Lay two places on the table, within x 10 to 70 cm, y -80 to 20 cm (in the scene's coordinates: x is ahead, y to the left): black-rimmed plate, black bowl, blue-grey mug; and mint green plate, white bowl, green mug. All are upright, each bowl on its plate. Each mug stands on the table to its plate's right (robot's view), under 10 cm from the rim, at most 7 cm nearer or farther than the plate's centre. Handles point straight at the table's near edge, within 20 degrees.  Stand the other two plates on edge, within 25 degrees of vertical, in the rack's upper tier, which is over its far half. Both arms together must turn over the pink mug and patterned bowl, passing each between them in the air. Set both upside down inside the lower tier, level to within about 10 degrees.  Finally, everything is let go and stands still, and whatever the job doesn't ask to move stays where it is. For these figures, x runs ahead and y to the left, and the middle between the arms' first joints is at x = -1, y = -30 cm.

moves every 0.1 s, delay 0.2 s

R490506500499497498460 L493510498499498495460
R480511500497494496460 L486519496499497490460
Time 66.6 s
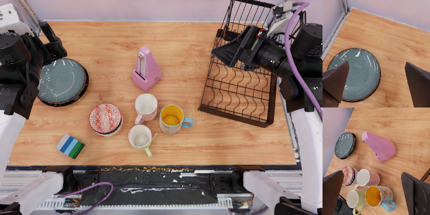C568 R547619340440533573576553538086 L418625351477526594596490526086

R460523497495487491460 L473540489498493478460
R445533495493482487482 L463554483499489469483
R435539488494478482487 L461559474502486459487
R433538482497476480500 L466557470506484453500
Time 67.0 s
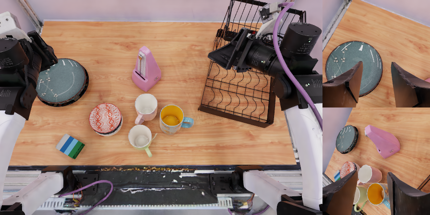C568 R537626338434540564574552543034 L410637348474535590592479534034

R435535474500475478500 L475553467509484449500
R438534469502475478500 L482548466512483448500
R442534463504474477500 L491541466514483449500
R445535459505473477500 L496537467515482450500
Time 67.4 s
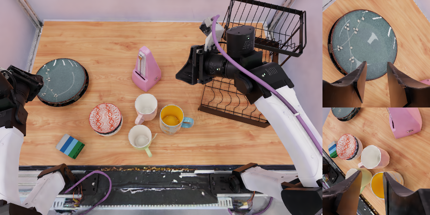C568 R514641329429558539568542560031 L396661334472548583563443554030

R450535453507471477500 L501536475516485456500
R453534450509470477500 L503538483515487462500
R459533444510469477500 L506535495513493475500
R463532441512468477500 L505528504511497485500
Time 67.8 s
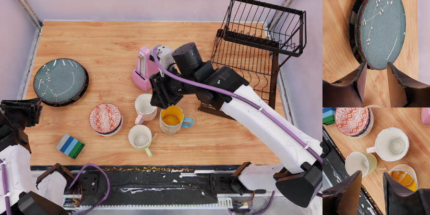C568 R496654312435574518553528580031 L393679321476552582518419557030

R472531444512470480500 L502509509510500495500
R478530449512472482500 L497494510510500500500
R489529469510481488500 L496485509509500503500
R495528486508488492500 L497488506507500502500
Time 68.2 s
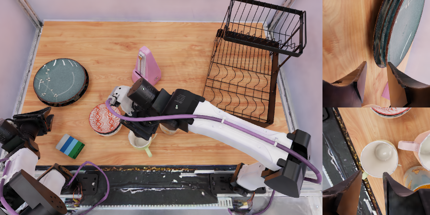C568 R486665293447584505530514594031 L395690320481553583503416555030

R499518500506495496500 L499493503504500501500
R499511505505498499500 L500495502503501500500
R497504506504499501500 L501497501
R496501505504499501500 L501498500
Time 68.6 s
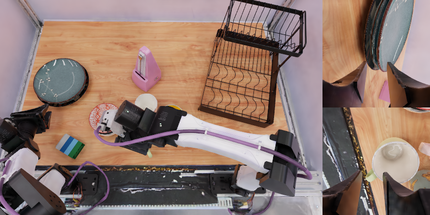C568 R485673286455589503519507598031 L394687322479548585505413550030

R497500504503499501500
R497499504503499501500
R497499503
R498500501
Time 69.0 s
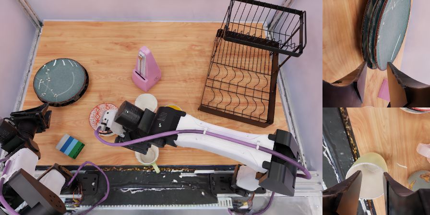C568 R485673287454589504519505598031 L395686322481547586506413549030

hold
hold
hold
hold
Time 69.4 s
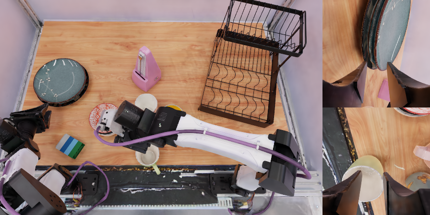C568 R484673288453588505518504598031 L394686322480547586506413549030

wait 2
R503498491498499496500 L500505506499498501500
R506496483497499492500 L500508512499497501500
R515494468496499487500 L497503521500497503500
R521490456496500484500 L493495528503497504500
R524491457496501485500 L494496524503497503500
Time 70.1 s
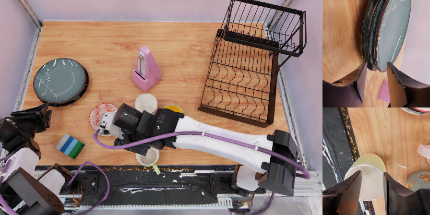C568 R485673285456590504516504599031 L395688324480548586505413549030

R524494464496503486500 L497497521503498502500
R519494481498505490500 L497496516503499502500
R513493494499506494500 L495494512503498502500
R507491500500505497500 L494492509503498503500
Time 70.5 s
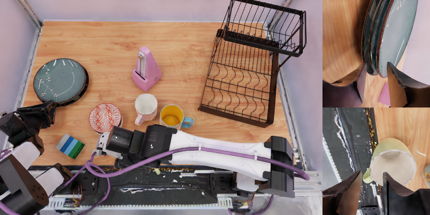C568 R491674271470596499512504599031 L397691328482549585504414551030

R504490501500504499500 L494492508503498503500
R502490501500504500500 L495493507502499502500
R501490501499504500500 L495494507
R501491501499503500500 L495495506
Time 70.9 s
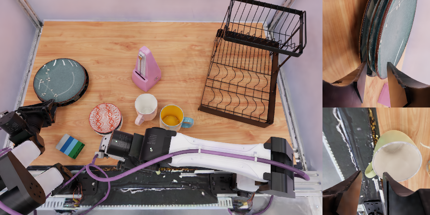C568 R492674271473596500514504599031 L397690329481548586505413550030

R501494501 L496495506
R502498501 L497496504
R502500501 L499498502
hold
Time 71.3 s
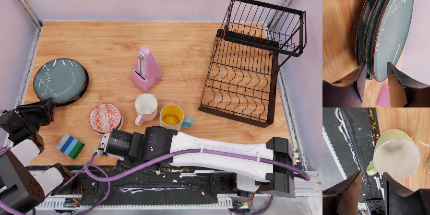C568 R492671271473596500516504599031 L395689330479547586505413549030

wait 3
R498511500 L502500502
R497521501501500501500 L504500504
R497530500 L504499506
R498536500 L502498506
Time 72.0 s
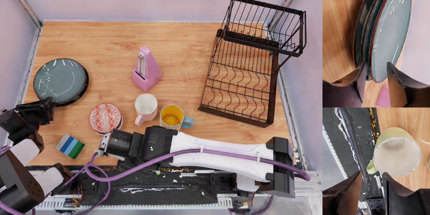C568 R492672271473596500517504599031 L396689331480547586505413549030

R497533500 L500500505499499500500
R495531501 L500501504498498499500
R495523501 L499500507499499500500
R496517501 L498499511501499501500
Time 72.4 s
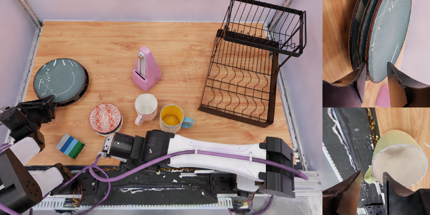C568 R493680271474596500517504598031 L397689333480548586505413549030

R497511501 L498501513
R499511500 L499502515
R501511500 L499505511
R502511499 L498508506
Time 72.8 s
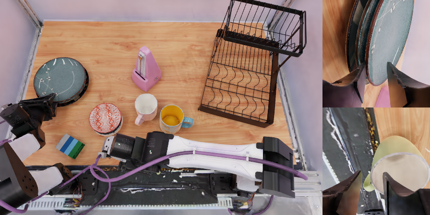C568 R491682271471596501517504598031 L397690336481548586505413550030

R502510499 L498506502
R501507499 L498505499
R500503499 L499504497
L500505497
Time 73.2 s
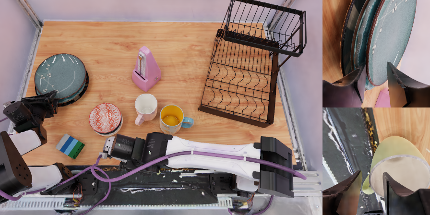C568 R492684271473596501517504598031 L397691338480546587505412548030

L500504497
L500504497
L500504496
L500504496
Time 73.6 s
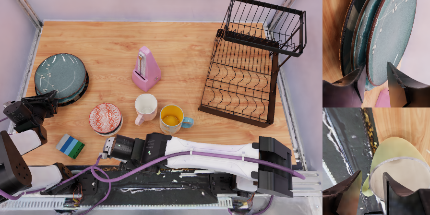C568 R492685271472596501517504598031 L397691338480546587505412548030

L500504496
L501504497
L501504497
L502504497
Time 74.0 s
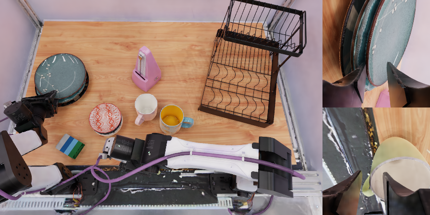C568 R492685271472596501517504598031 L397691338479545587506412547030

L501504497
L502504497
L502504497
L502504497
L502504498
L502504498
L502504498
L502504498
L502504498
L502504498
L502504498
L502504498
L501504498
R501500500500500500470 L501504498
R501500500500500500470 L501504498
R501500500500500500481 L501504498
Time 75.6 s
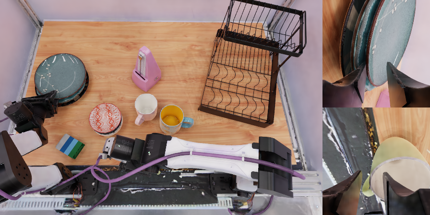C568 R492685271473596501517504598019 L397691338479545587506412547029

R501500499499500500495 L501504498
R501500499499500500495 L501503498
R501500499499500500495 L501503498
R501489499 L501502491498501499500
R501479499 L501500485498502500500
R510468502500501500495 L500498482498502500500
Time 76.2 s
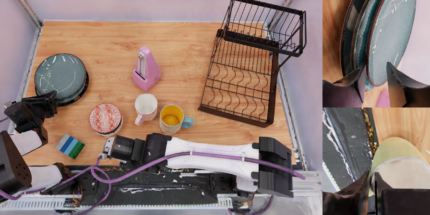C568 R492685271472596502517503598006 L397691338479545587506412547029

R518457504500502500495 L497497483
R524454508501505504495 L496499494499500499500
R531453511501506507495 L496501505499498498500
R548459516502511507495 L497501507
